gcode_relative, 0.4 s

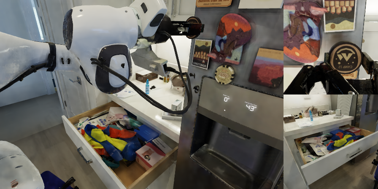R 434 -345 547, 89 -46 -2, 46 89 -1, 59. Camera -82 -460 581, 79 43 -45, 48 -88 0

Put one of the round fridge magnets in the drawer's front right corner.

G91 G1 X-1.6 Y33.8 Z-98.5 A6.7 B21.0 C7.4 S19.2
